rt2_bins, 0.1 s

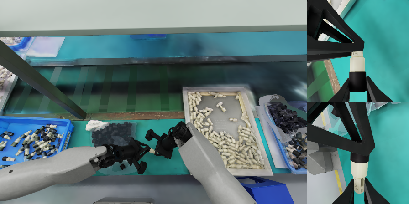R 477 -266 104, -25 50 -83, 86 -28 -43, 13. L 495 -214 111, 22 -69 -69, -64 43 -64, 22. Camera 398 -261 806, 45 1 -89, -1 -100 -2

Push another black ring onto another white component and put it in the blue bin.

0 128 128 128 128 128 128 236 128 129 128 128 128 128 211
